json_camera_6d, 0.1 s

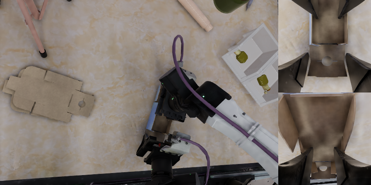R 81 69 726, -23 8 97, 93 32 20, 41. L 55 152 699, 5 -69 72, 93 30 22, 72. Camera 703, 24 -6 -97
{"right": {"position": [0.081, 0.069, 0.726], "rotation": [0.292, -0.946, 0.143, 0.928, 0.316, 0.198], "gripper": 0.041}, "left": {"position": [0.055, 0.152, 0.699], "rotation": [0.371, -0.654, -0.659, 0.927, 0.300, 0.225], "gripper": 0.072}}

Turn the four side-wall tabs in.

{"right": {"position": [0.081, 0.069, 0.726], "rotation": [0.293, -0.945, 0.144, 0.927, 0.317, 0.198], "gripper": 0.040}, "left": {"position": [0.051, 0.159, 0.700], "rotation": [0.363, -0.604, -0.709, 0.928, 0.299, 0.221], "gripper": 0.076}}
